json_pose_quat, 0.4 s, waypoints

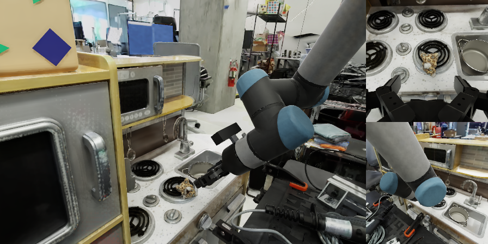R 495 -26 191, 66 0 -76, 0 -100 0, 85. Camera 229 398 548, 61 -71 -36, -75 -66 4
{"arm": {"position": [0.495, -0.026, 0.191], "rotation": [0.002, -0.937, 0.000, -0.350], "gripper": 0.085}}

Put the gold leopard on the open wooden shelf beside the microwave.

{"arm": {"position": [0.570, -0.029, 0.109], "rotation": [0.013, -0.927, -0.036, -0.374]}}
